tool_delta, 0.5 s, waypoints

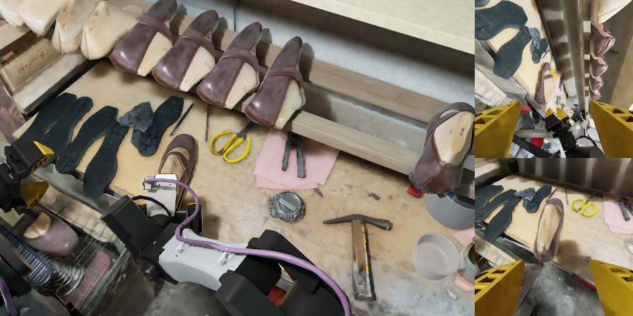R -138 714 407, 1 58 82, 100 -1 0, 87. L -370 615 432, 60 37 71, 40 -91 13, 92. Camera 814, 0 80 60, 100 -1 0

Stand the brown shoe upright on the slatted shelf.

R494472575489500509501 L500500500500500500501
